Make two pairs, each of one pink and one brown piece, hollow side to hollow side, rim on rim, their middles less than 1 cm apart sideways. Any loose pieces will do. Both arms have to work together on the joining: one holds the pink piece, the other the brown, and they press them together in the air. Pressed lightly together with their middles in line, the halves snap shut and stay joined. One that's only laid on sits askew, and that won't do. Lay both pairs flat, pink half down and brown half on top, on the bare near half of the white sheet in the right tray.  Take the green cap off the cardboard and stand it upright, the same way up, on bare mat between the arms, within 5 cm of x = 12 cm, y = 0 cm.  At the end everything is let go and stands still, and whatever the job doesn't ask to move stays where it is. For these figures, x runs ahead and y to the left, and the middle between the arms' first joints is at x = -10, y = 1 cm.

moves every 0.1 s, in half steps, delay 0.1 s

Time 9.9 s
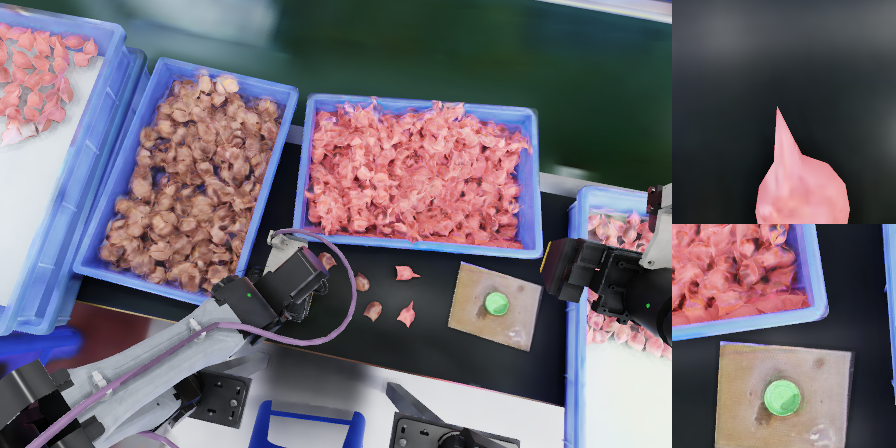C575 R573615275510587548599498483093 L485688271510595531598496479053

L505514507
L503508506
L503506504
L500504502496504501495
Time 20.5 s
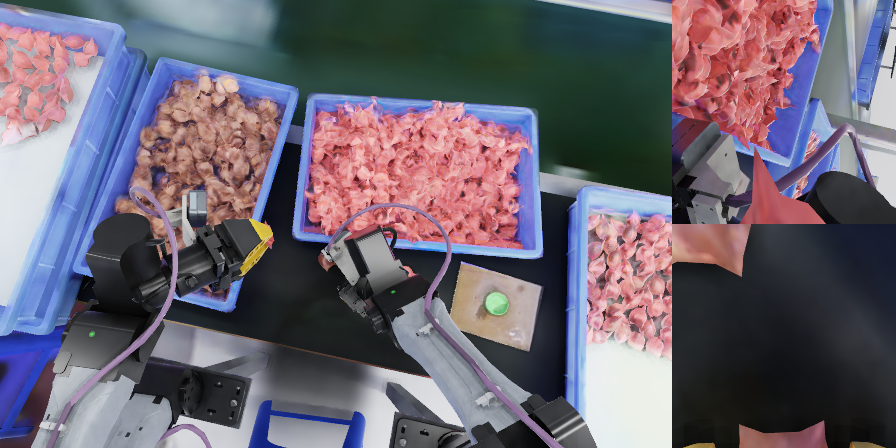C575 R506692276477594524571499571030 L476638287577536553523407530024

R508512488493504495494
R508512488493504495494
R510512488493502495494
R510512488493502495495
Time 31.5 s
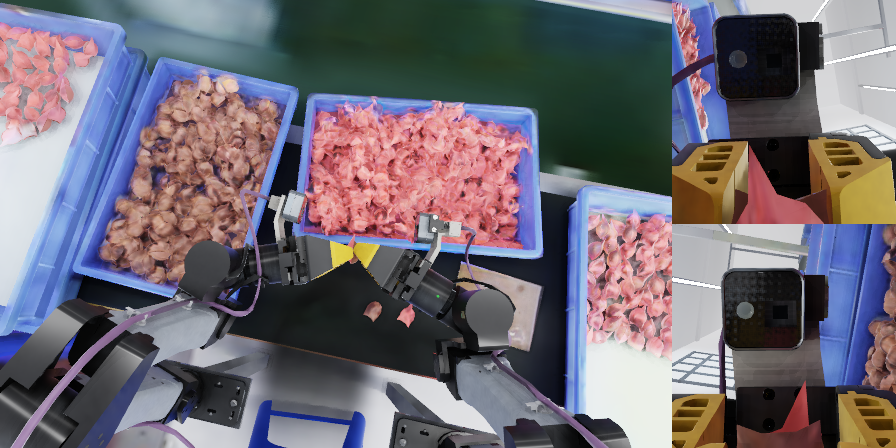C575 R509642285416495554507598520024 L504640279598490517492401489049

R585500476501506494500
R583502466500508490500
R564508462496506489500
R564524464491512483500 L502504500503500508500
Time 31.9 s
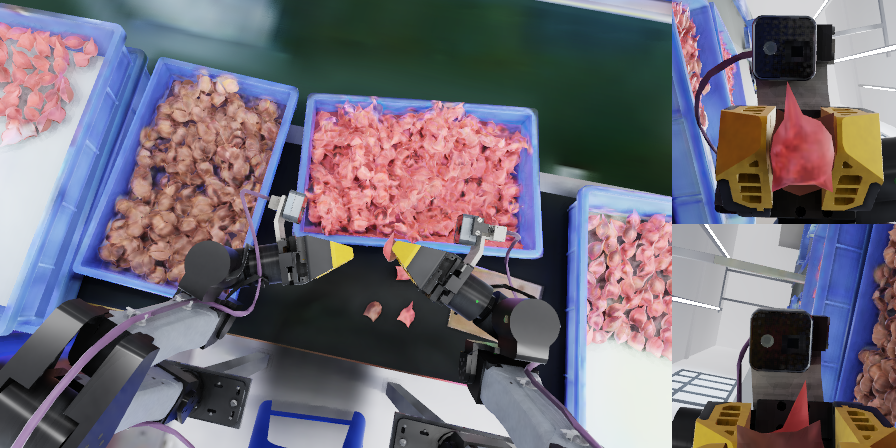C575 R524637284420494560512596525024 L504640279598490517492401489049

R569540467487518482500 L504508497509502515500
R564546470485520484500 L504508497510502519500
R568550471483522483500 L509512494515504526500
R570554471481524483500 L516526489516506534500
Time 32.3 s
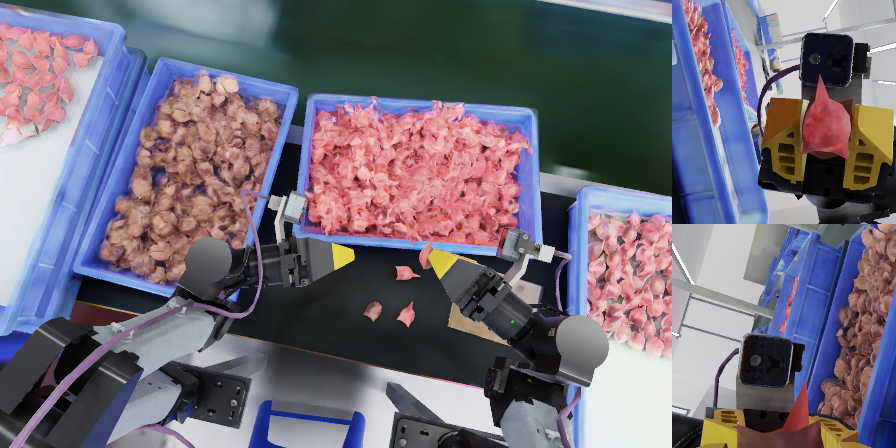C575 R535635281428500569526593527024 L505639279598494516496401486049

R566544473483522485500 L516534487514506534500
R569536475487520482500 L516546487512504541500
R570534473487520482500 L518554487510504545500
R564530472489518484500 L516548489510502541500
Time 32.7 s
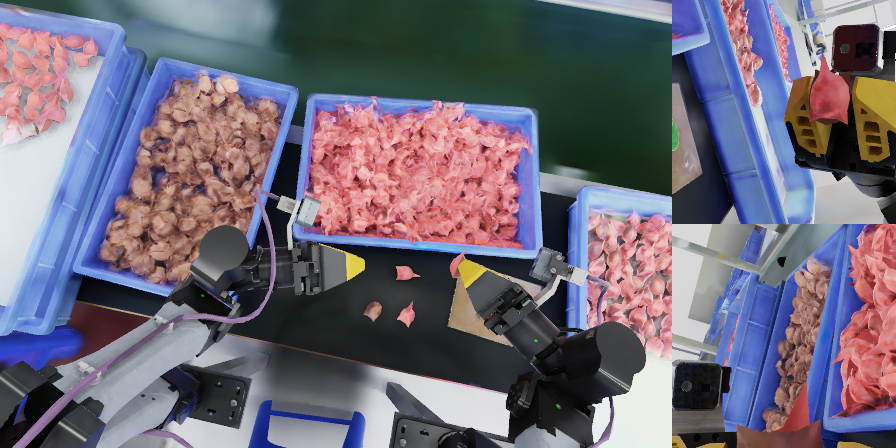C575 R548639278440510580540589519024 L509642275599507512509403478049

R559534465487518482500 L514548487510502543500
R559536458486516480500 L512552486511502547500
R554532460487514482500 L510542486510502543500
R553538456482512479500 L510538486512504543500
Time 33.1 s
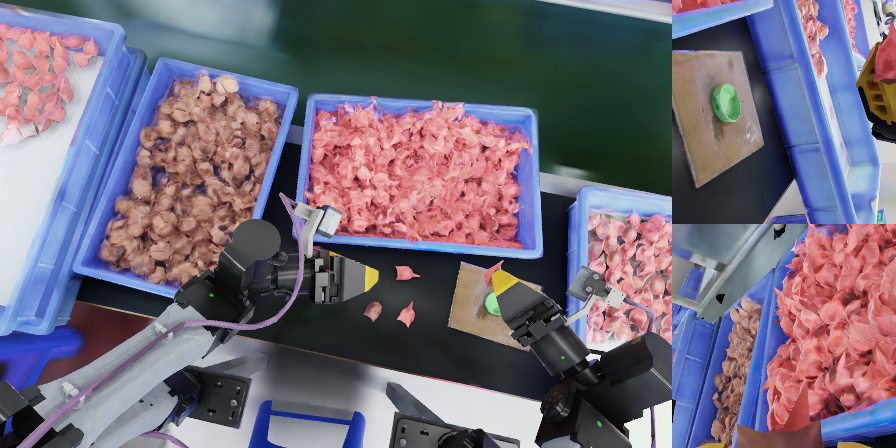C575 R560641275454520587554583510024 L514647272596525510527407473049

R550548452476512480500 L510542486512504545500
R547548455474510482500 L508536486512504541500
R545552449472508481500 L508540486510504543500
R547554445468504480500 L508550486509504547500
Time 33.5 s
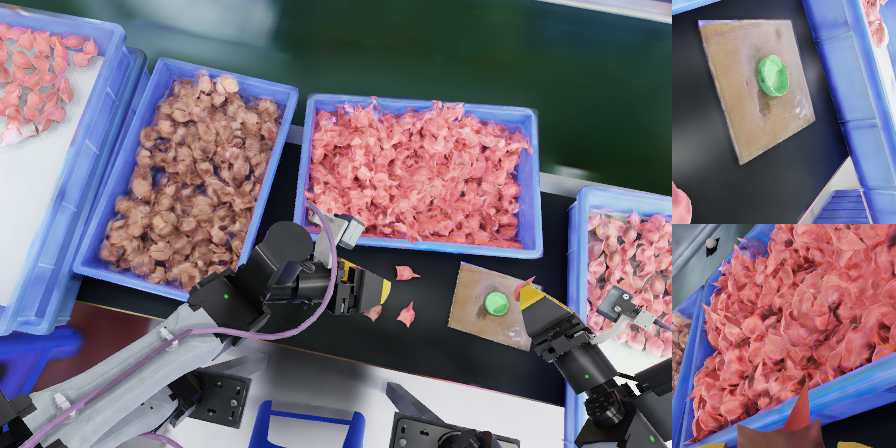C575 R570644270465532588566575499024 L519651269591541508541415467049

R541550448470502483500 L506548489508504543500
R543548445468498482500 L506550487508504545500
R542550443468494480500 L504552487509504549500
R539544448469494485500 L504546487508504545500
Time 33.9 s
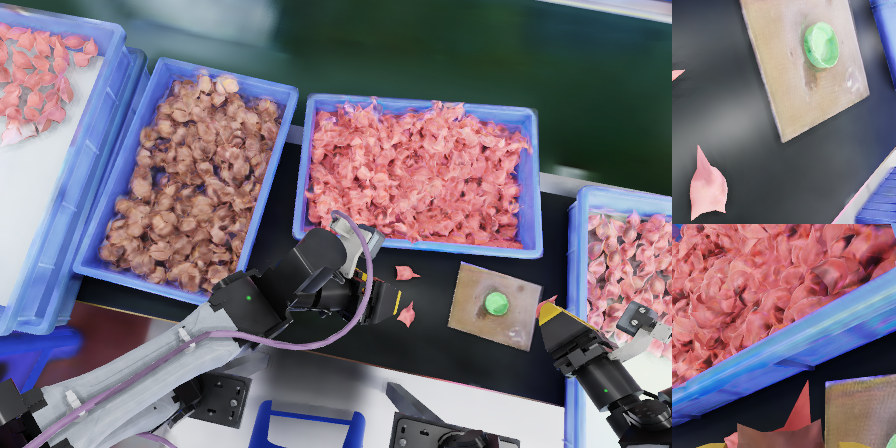C575 R580650264475547584577563488024 L523656265582557508555426462049

R541546446468492483500 L504546487508506545500
R542546443466490484500 L500548488509504547500
R537544448469492487500 L498544490508504545500
R541546446467490488500 L497544486509506547500
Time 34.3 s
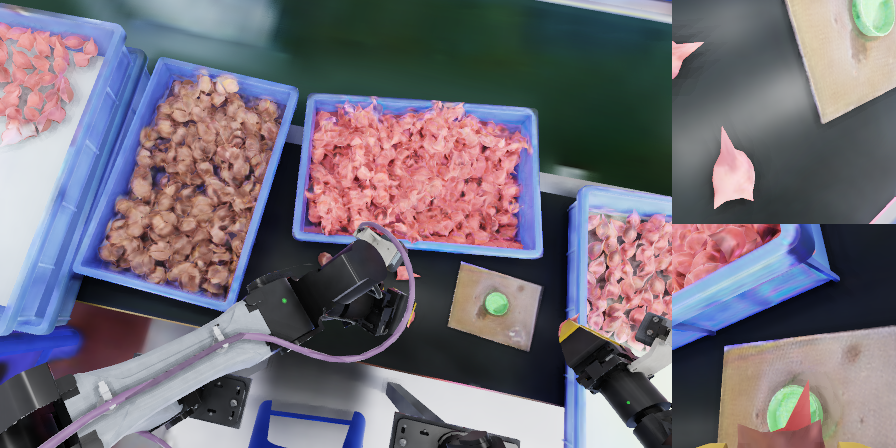C575 R589656258481562576586548483024 L528661262570571507566439456049

R542546441467488488500 L495546487509506549500
R539542446470490491500 L496544489508506545500
R542544443468488492500 L494546487509506547500
R542546441468486490500 L491548485509504551500
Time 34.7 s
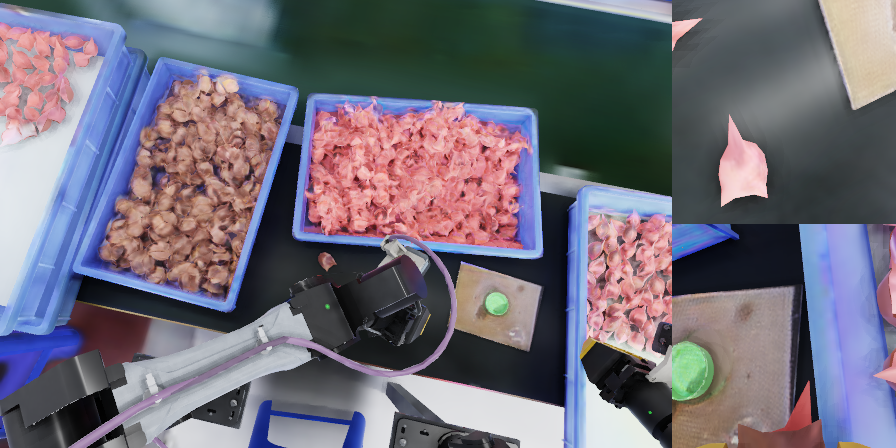C575 R598661252487574567593533481024 L533667259557582508574453451049

R537544446470488493500 L492542487509504547500
R540546442468488492500 L488540488509504549500
R542546443468488490500 L480540491509504551500
R545544445470488489500 L479536494509504549500
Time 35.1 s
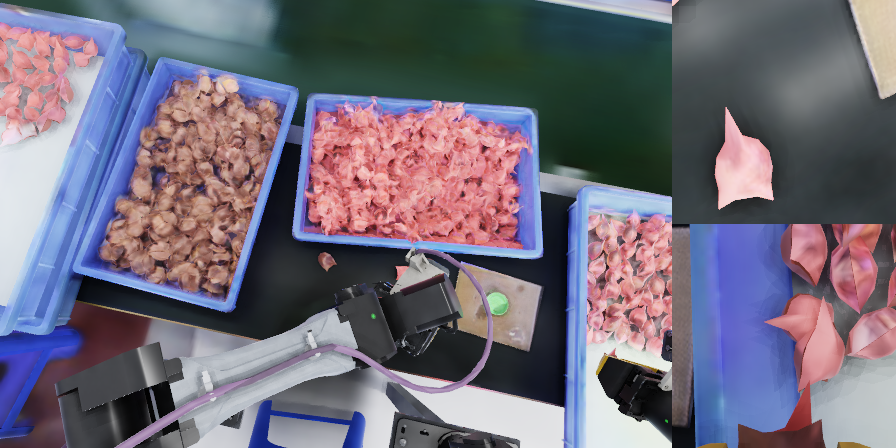C575 R606667245492583555597520484024 L537672256543590510578469446049

R542542450472490491500 L472532493508502545500
R538540454476490492500 L465526496507502539500
R535536461479492494500 L464520501507500535500
R528532464483494495500 L466518502504500532500
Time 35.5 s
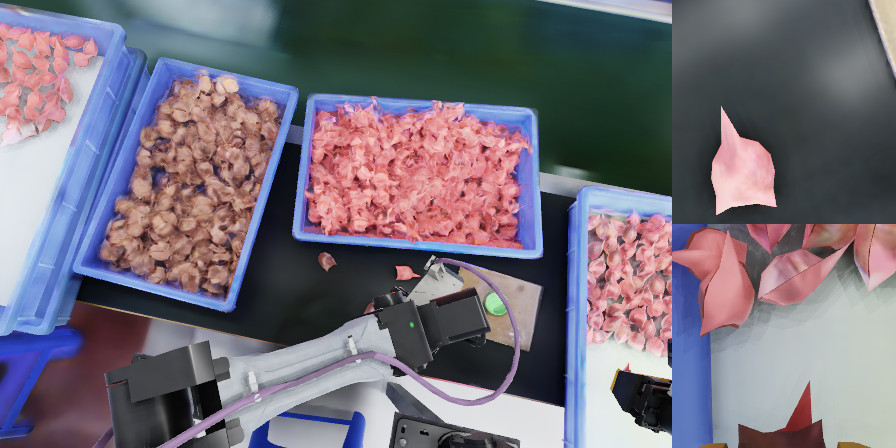C575 R612672240496590544599510489024 L540675254531594514580482443049

R523530469486496499500 L468518502503500530500
R517526472488498500500 L467518500503500528500
R512524477491500504500 L469518500502500524500
R508524478488500502500 L469516500500500520500
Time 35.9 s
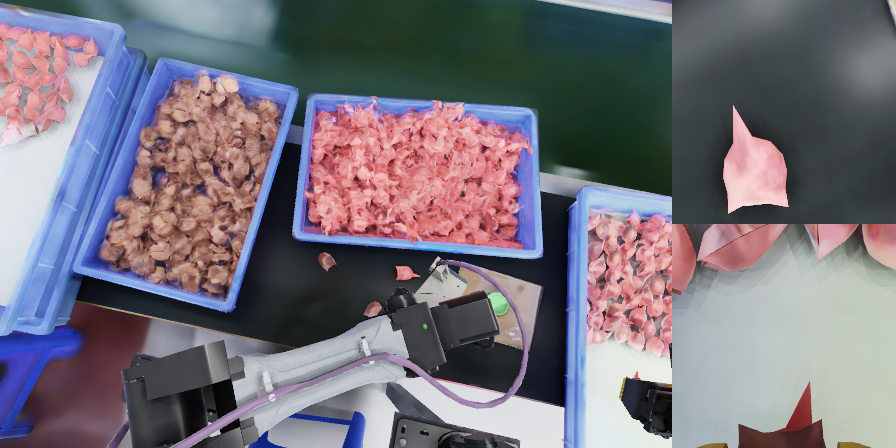C575 R616674237499592539600504492024 L540676254525596515581488442049

R508524478488498500500 L472514501499500518500
R510526478486498499500 L472514501499500518500
R510526478484496499500 L474514503499500516500
R505524483488498502500 L476512500501500514500
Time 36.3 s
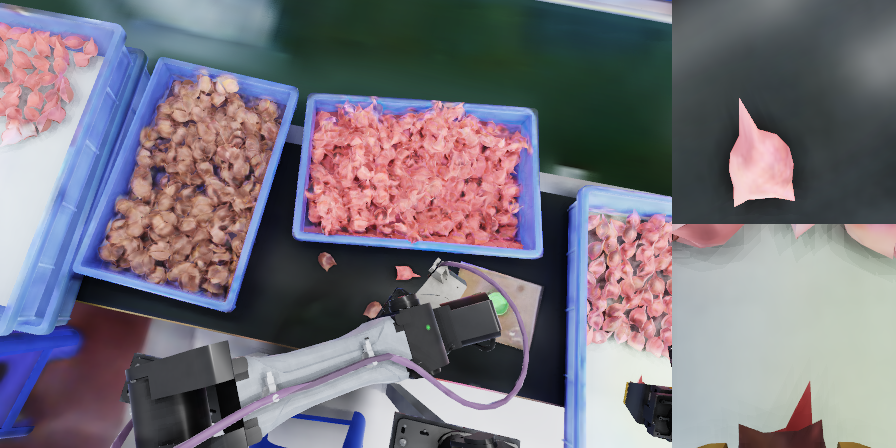C575 R618675235502594534600499494024 L539677254522596516581490442049

R499524486491500506500 L480508500500500512500
R496522489494502509500 L486504503499500506500
R494522491496504509500 L494502501
R495520493496504509500
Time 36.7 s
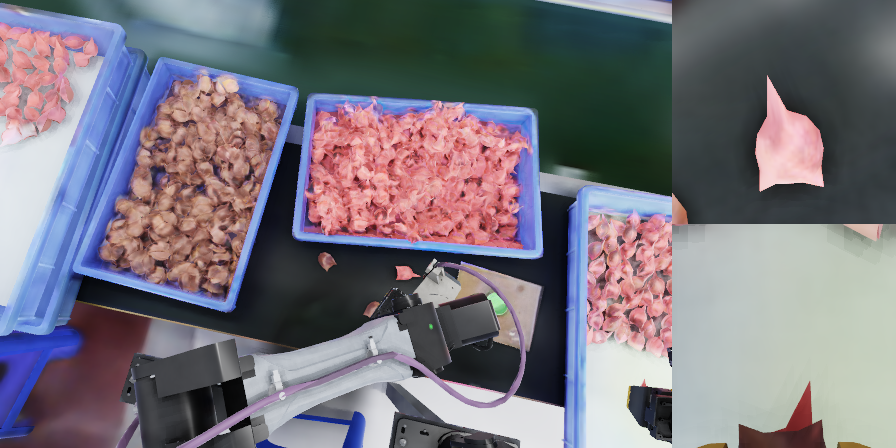C575 R619676233504595531600497496024 L536678254517597515582495442049

R495520493498504509500
R495518493498504509500
R495510495499502506500
R495504497
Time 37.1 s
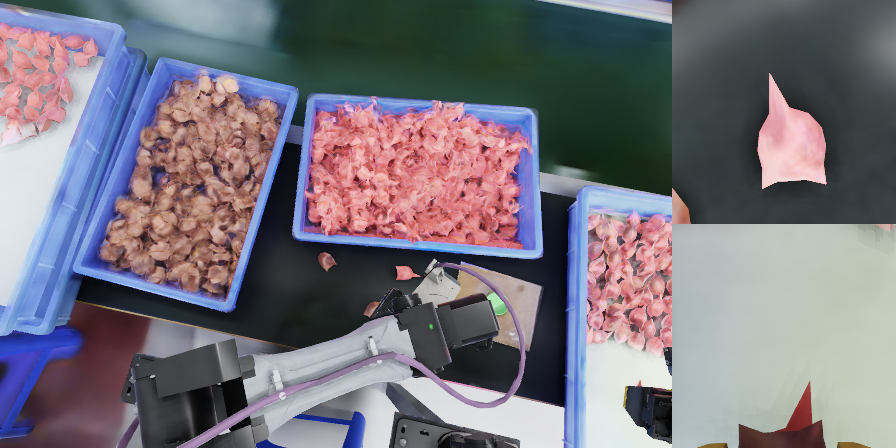C575 R619678233502595530600500496024 L536678254517597515581495442049

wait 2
R498506500 L502508500
R500512502 L504516499
R499524506 L509532502500498500500
R498534511 L511548504
R496540511 L511554506
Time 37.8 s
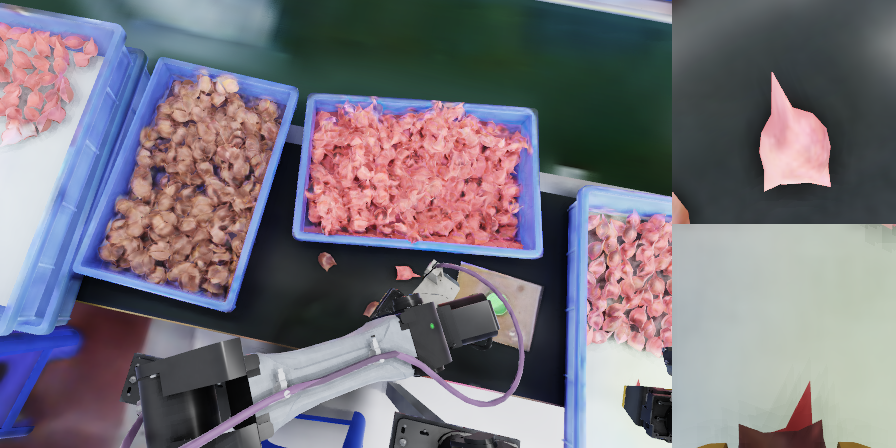C575 R620679233502595530600500496024 L536680254515598515581496442049

R490542510 L514548508501496496500
R486540511 L512540508501496494500
R485530509 L509528506501496494500
R485528509 L507522507501496494500
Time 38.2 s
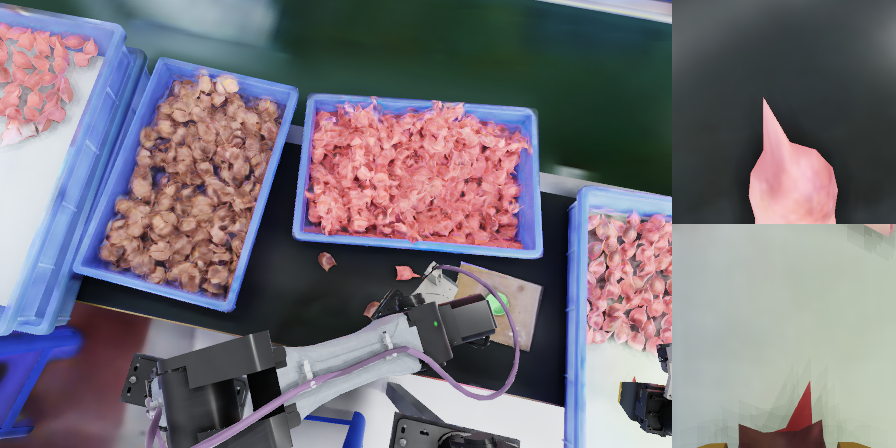C575 R621683234502595530600499496024 L537687254514598515581497442049

R485528507 L505520505501496496500
R483532507499502506500 L503520506501496496500
R481534508499502506500 L501522506
R481528508499502506500 L499520506
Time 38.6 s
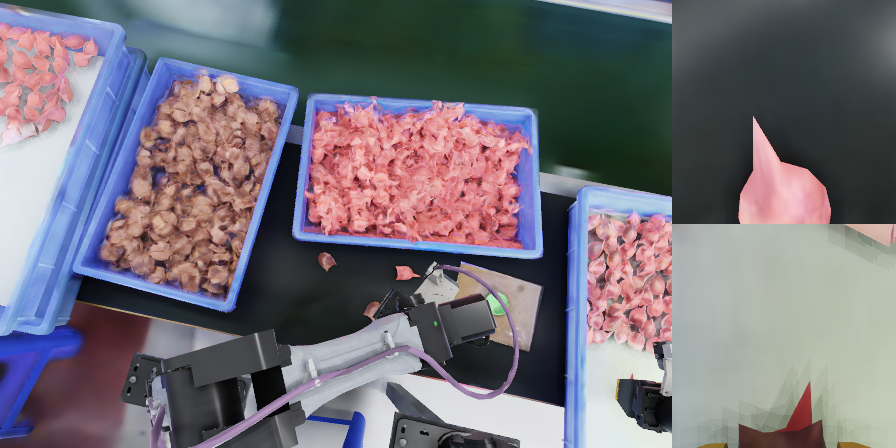C575 R621685235503595530600498495024 L538688254515598515581496442049

R481526506 L499518506
R483526505 L499516504
R482524503499502506520 L499514504502496498495
R480522504499502506520 L499514504502496498495
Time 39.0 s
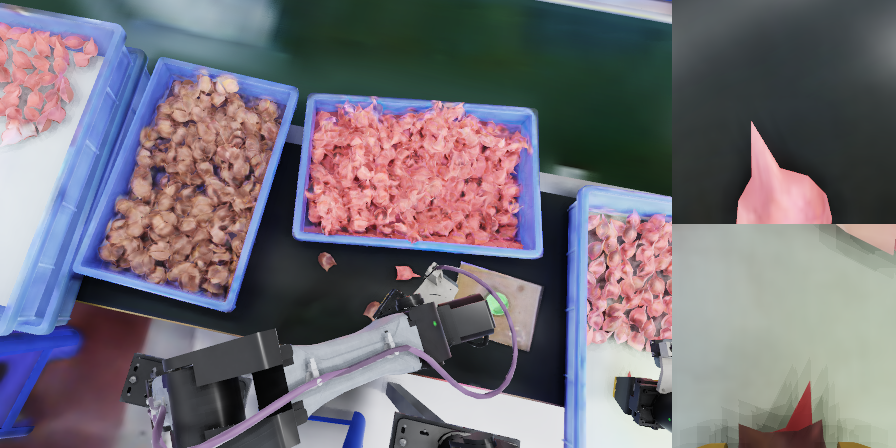C575 R621687235503595530600498495028 L538688254515598515581496442048

R478518504499500506513 L499514504502496498494
R478516502499500506500 L499512504500496498494
R478516502499500506500 L501506506500496498494
R478516502499500506500 L499504504500496500494
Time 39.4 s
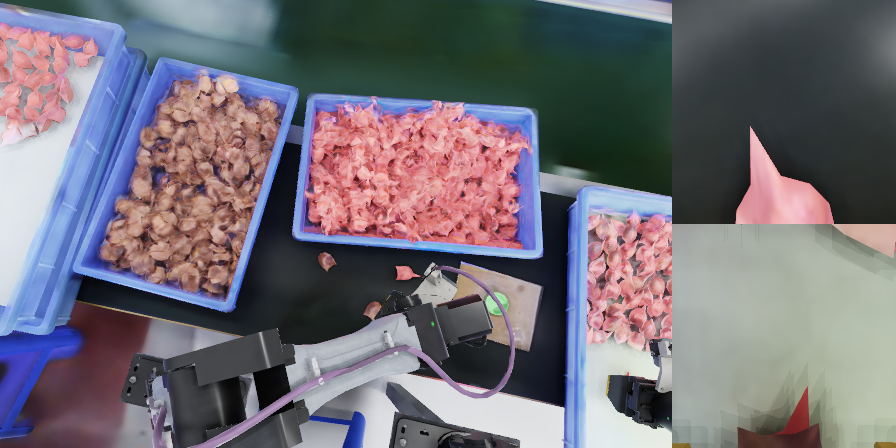C575 R622688236503595531600498495044 L538689254516598515581495442040

R482512501 L496504503500496500494
R490508502 L494504503500498502494
R496504501 L494504501500498502494
L494504501500498502494
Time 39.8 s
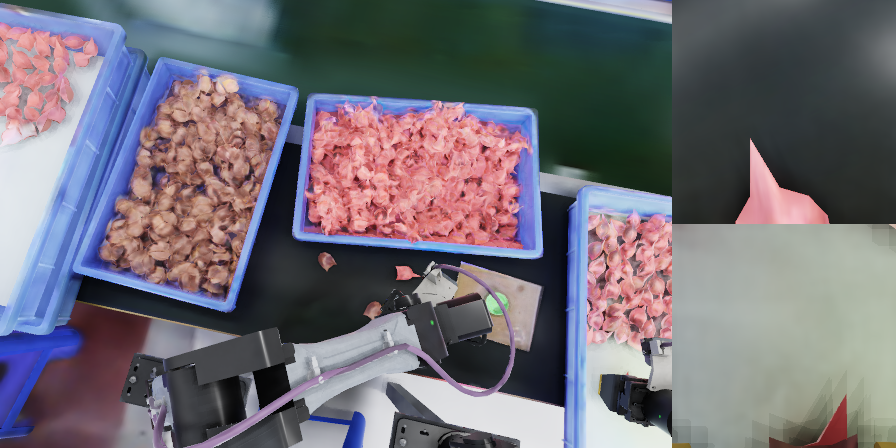C575 R619689236501595530600500495044 L539689255517597516582495443031

L494504499500500502494
L494504499498500502494
L493504497498500502494
L493504497498500502494
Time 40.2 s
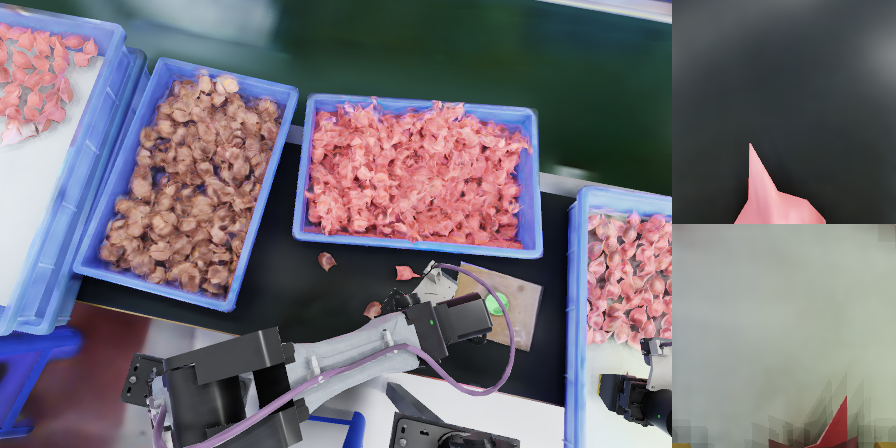C575 R619689236501595530600501495044 L539689255517597516582495443024

L493504497498500502495
L493504497498500502495
L493504497498500502507
L493504497
